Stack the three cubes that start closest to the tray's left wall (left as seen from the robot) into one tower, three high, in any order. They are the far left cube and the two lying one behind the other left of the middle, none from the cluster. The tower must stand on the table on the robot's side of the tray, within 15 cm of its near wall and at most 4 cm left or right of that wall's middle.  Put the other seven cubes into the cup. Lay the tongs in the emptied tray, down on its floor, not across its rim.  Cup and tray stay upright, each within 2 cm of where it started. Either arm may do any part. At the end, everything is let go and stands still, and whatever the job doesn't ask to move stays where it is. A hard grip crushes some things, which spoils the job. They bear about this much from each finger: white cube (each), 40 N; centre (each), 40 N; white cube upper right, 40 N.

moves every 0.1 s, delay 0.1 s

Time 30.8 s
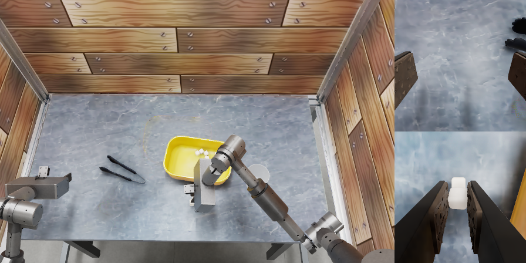C561 R494786337475597498497501600015e579756296 L380765351501581558600499499079e374760236

hold
hold
R496503500
R493505500
R494507500
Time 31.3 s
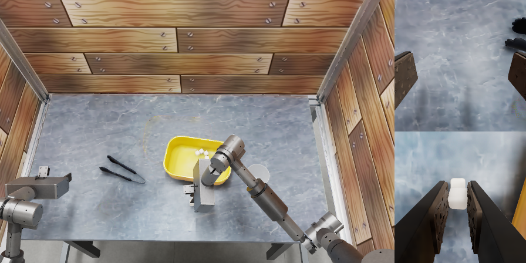C561 R493787337475597498497501600015e579756296 L380765351501581558600499499079e374760236

R495506500
R497506499
R499505499
R500503500501500501519
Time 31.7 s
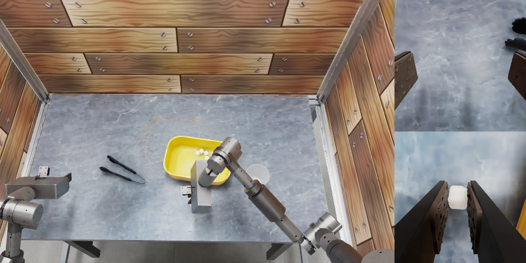C561 R491789337475597499497501600014e579756295 L380765351501581558600499499079e374760236

R500501500501500501519
R500501500500500500507
hold
hold
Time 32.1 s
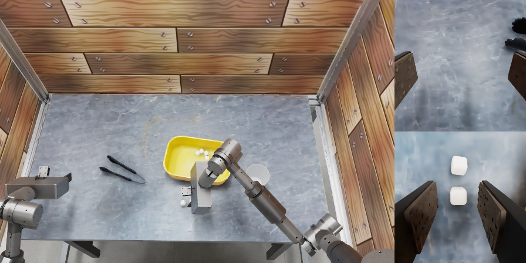C561 R491790337474597499497500600033e579757295 L380765351501581558600499499079e374760236

hold
hold
hold
R494500500500502498500
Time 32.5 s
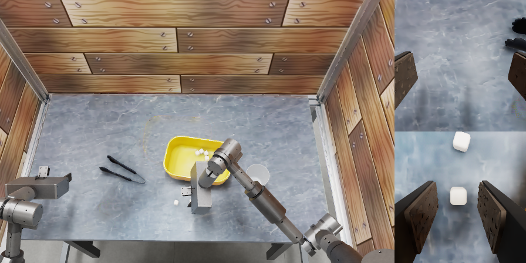C561 R491790337474597499497500600033e578756295 L380765351501581558600499499079e374760236

R488499500499505495500
R477498501498516486500
R470498502498525479500
R471496500499517485500
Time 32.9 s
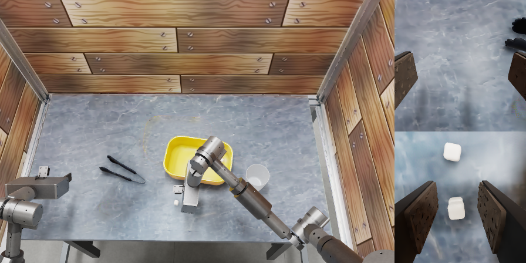C561 R485790338489599500515502599033e568752298 L380765351501581558600499499079e374760236

R480497500500508492500
R491499501500504497500
R497499500
hold
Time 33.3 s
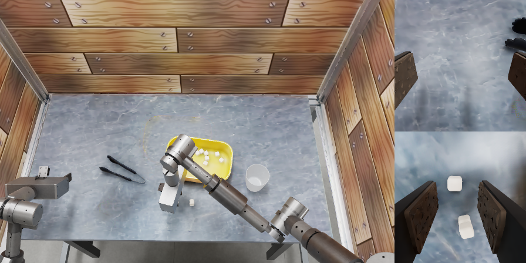C561 R478789338500600500527500596033e554746302 L380765351501581558600499499079e374760236

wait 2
R500506499500501500500
R500512499500503499500
R500516499
R500516499
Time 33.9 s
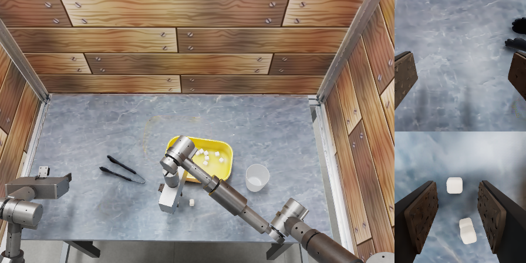C561 R478792338501600500529500596033e554746301 L380765351501581558600499499079e374760236

R500514499
R500512500
R500506500500500500495
R500502500500500500495
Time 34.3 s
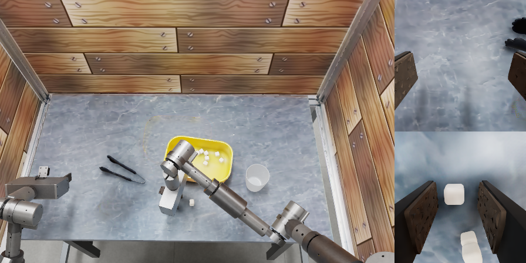C561 R478798338501600500530500595032e555748299 L380765351501581558600499499079e374760236

R500500500500500500492
R500500500500500500492
R500500500500500500492
R500500500500500500492
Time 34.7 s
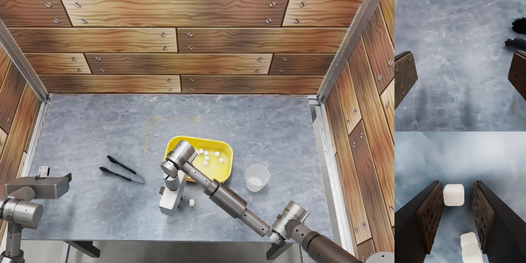C561 R478798338501600500530500595022e555748299 L380765351501581558600499499079e374760236

R500500500500500500492
R500500500500500500492
R500500500500500500494
hold
